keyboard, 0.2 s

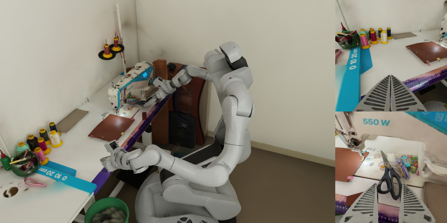R -144 1001 1576, -74 66 14, 19 1 98, 63. L -327 963 973, -61 56 56, 68 0 73, 0. Base. Camera 1057, 0 56 83, 100 0 0

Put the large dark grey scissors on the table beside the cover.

R> d11 r1 s23 q8 x41
